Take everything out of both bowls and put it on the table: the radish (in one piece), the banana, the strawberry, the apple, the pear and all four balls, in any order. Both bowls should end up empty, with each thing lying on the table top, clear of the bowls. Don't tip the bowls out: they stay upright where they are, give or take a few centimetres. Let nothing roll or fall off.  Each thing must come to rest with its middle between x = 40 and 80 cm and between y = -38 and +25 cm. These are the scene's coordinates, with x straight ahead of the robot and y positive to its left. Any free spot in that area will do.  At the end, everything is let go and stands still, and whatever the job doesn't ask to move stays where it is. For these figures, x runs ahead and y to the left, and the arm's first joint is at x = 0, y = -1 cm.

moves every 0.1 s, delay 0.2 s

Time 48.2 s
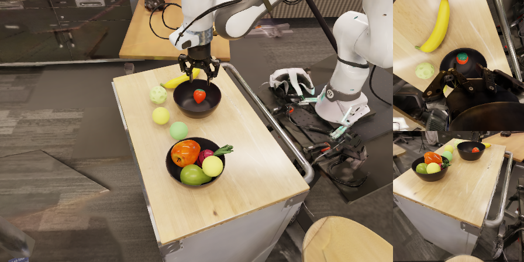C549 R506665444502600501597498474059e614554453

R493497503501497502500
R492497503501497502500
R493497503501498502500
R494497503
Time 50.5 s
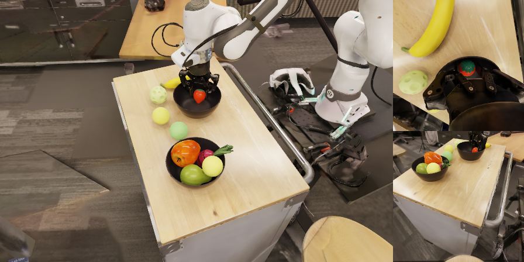C549 R505682446501600503598499478043e606557451

R501503496497501500460
R501503496498501500460
R501494497498501500460
R501485497
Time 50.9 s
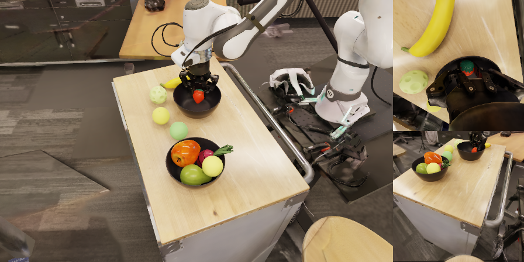C549 R505682446501600502598499478040e607557451

R501468498
R501453499
R503443499
R505441501
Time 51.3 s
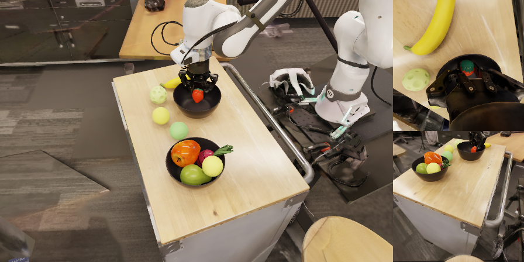C549 R503676445500600500597500478040e609556452

R507457503
R507474505
R507489506503501498490
R506496506503501498490
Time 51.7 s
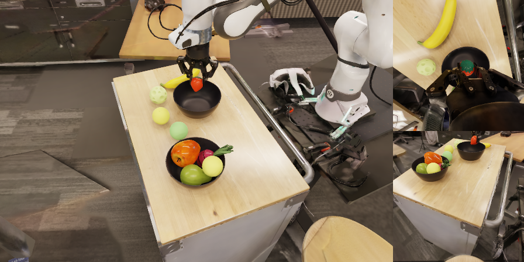C549 R503664444499600498598500478040e613554454

R506498506503501498490
R506498506503501498490
R504497505503501499490
R503497503
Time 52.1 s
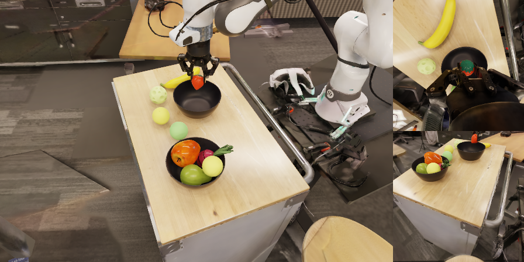C549 R504664444500600499598499479040e614553454

R502496501
R501496500
R501497499
R500498499
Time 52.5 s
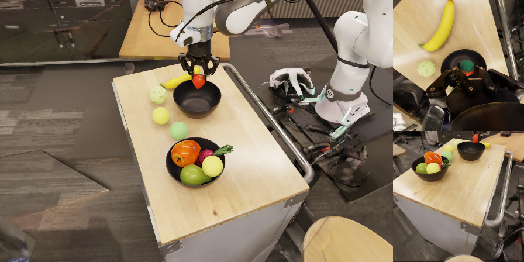C549 R505663445501600501597499478040e614553454

R500500499
hold
hold
hold
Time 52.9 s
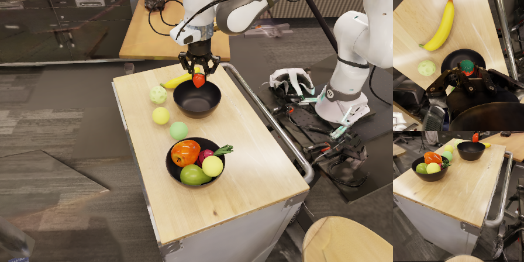C549 R505663445501600501597499477040e615553454

hold
R503499487
R506496475
R512493455
R516491440
R519492430
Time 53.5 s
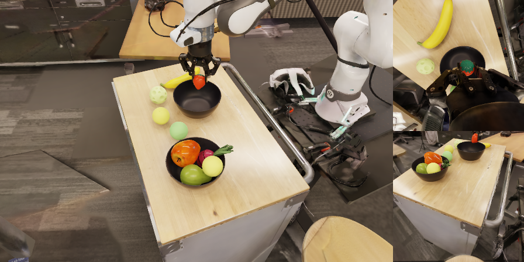C549 R506662437501600501597499477040e616553453

R521494426
R520505430
R518516435
R513532451
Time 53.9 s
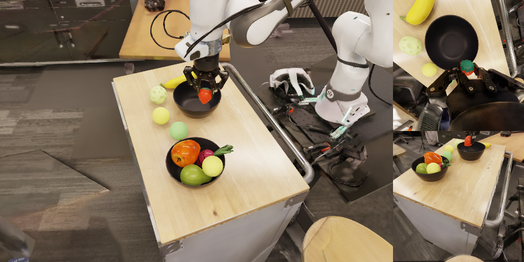C549 R511660417501600500598499478040e617553450

R507546464
R500552478
R496553486
R494545491
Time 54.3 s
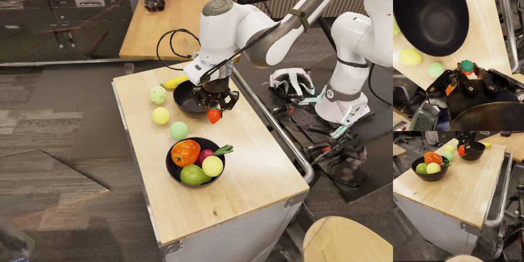C549 R517671403502600502598499478040e615554445

R494537493498501502490
R495527494497501502490
R496519494497501502490
R496512494497501502490
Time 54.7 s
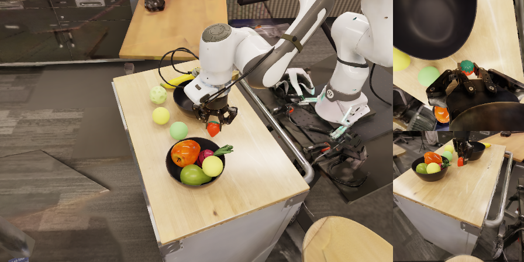C549 R516681403501600503598499478040e611556442

R496508493497501501490
R497506493497501501490
R497505493497501501490
R497505493497501501516
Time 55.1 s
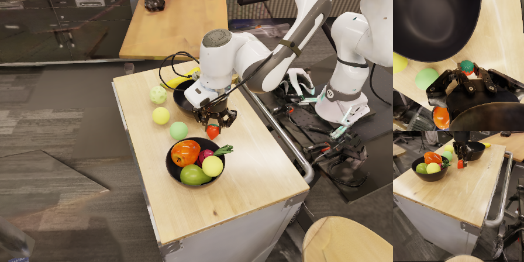C549 R516682403501600503598500478040e610557442

R497506494497501501516
R497505495497501501516
R498504497498501500510
R498502500
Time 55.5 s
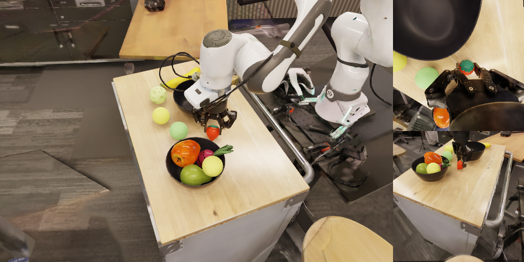C549 R516683401500600501597500477056e609557442

R499501501
hold
hold
hold
